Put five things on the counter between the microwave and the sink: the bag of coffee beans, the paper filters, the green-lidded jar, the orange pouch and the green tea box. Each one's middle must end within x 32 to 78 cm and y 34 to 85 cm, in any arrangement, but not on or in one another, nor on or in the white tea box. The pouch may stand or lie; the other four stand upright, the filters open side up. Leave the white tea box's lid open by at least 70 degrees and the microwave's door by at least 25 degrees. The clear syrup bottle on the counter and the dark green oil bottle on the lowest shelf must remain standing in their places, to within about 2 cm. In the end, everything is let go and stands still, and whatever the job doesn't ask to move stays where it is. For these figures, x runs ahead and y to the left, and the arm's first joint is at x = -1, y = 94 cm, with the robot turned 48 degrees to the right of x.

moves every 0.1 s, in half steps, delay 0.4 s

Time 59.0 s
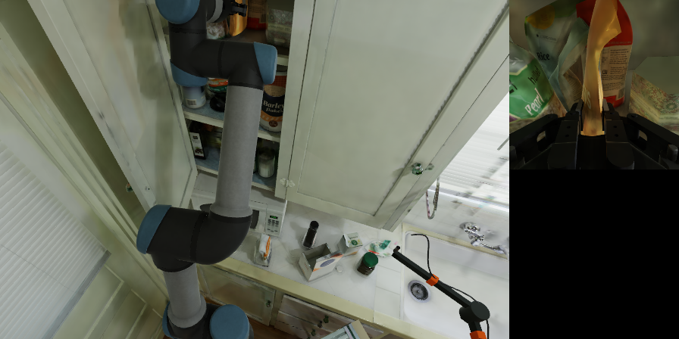C549 R484572457529535589594507467018

R481500433
R472496398
R462496357
R452496326
R455506322
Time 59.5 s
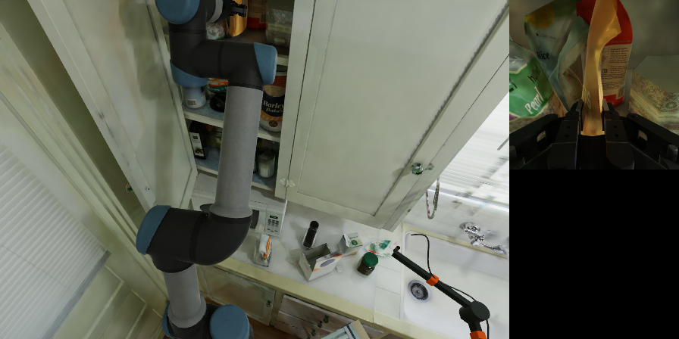C549 R484572455529535589594507467018

R458516325498496500490
R473548342495492503490
R485578357491486504490
R500620368487480505490
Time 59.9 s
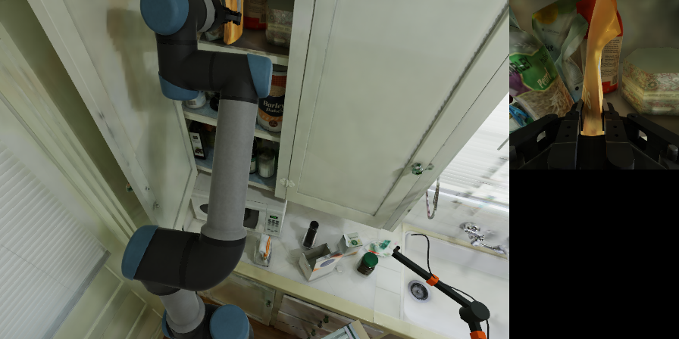C549 R480572439529535589594507467018

R510650376484476504490
R521676387484472504490
R527692396484472504490
R533704411486472503490
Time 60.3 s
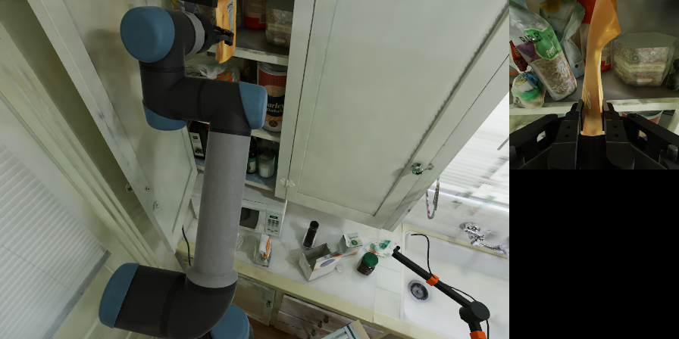C549 R477578420525538589595507470018

R539710424488472503490
R545714441490472502490
R548716453492472502490
R553716466494474501490
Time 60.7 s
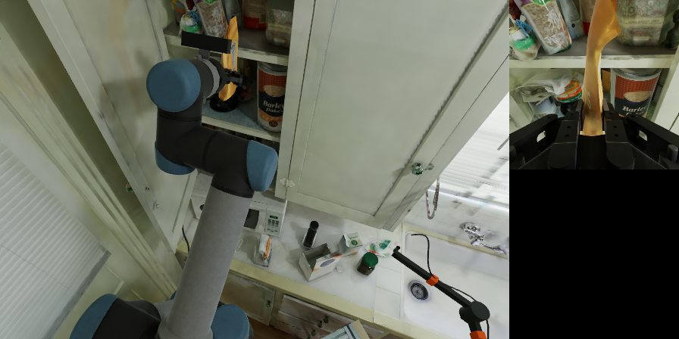C549 R480596409516544588598506479018

R556716476496474501490
R559716481499476502490
R562716484499476502490
R564716484500478502490
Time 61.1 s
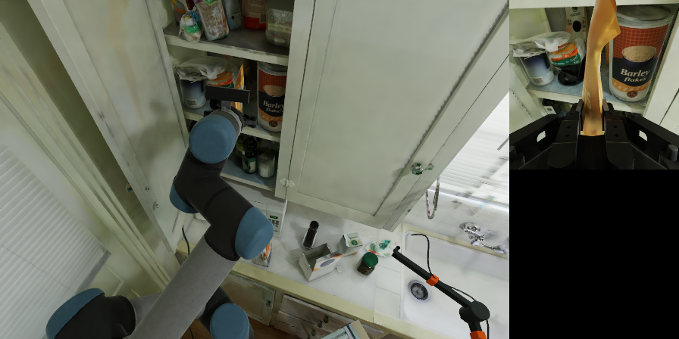C549 R486625400504550587599506492018

R566716483500478500490
R567716481500478500490
R569714479500478500490
R570714476500478500490
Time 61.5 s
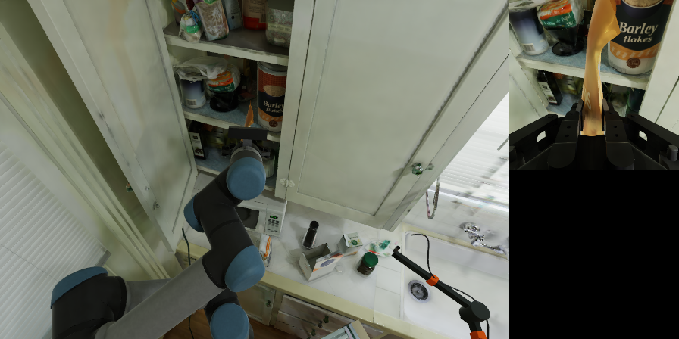C549 R494651398494551586600507502018

R570714474500480500490
R571714472502480500490
R573714469502480501490
R572714467502482501490
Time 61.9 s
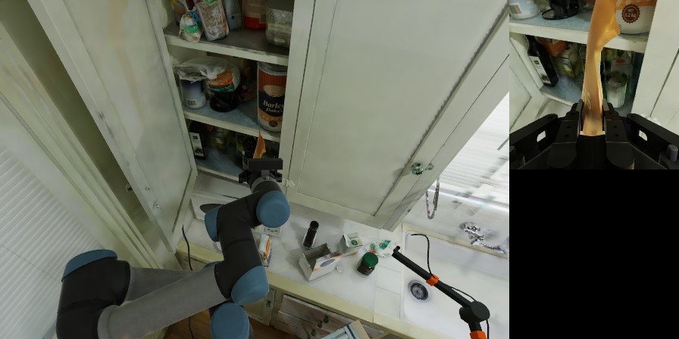C549 R503677396486552584599507512018

R573714463502482501490
R572714457502484501490
R571714453502486501490
R569712446504490501490
